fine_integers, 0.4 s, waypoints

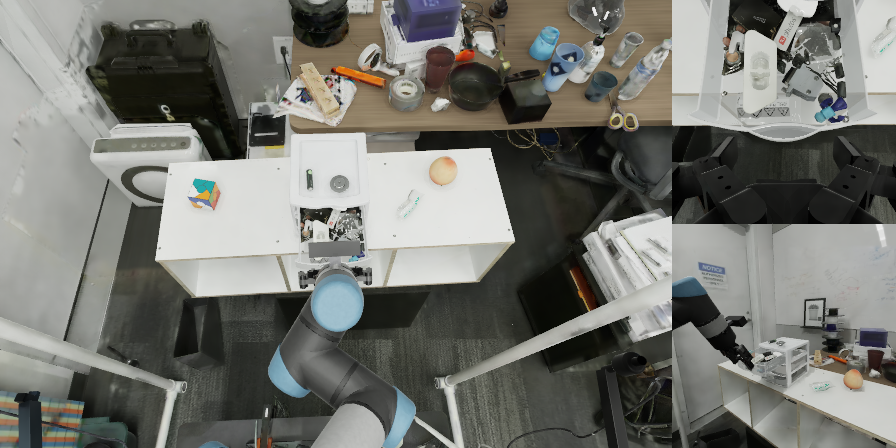R 475 -83 447, 49 2 -87, 5 -100 1, 85. Camera 158 -86 1303, 45 0 -89, -1 -100 0
47541,-8303,44717,-30313,-729,-7980,8455

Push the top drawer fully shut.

50694,-7999,44241,-30373,-734,-7651,8477
